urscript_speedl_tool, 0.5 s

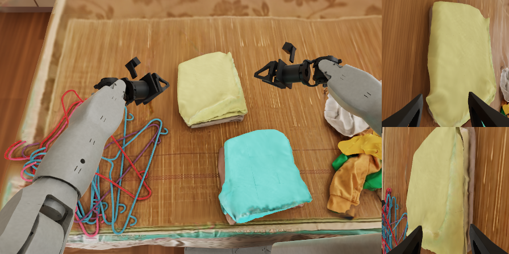R 266 771 549, -69 64 34, 70 70 9, 50. L -77 782 503, 60 64 48, 70 -71 8, 49. Base. Head 0 65. Camera 914, 3 91 42, 100 -3 0

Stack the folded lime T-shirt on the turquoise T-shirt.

speedl(in_tool([0.017, 0.020, 0.097, -0.01, 0.02, 0.02]), a=5) # right
rq_move(113) # right
speedl(in_tool([0.016, -0.008, 0.098, 0.00, 0.02, -0.02]), a=5) # left
rq_move(114) # left
set_base([0.000, 0.000, 0.000])
set_head([0.00, 0.00])
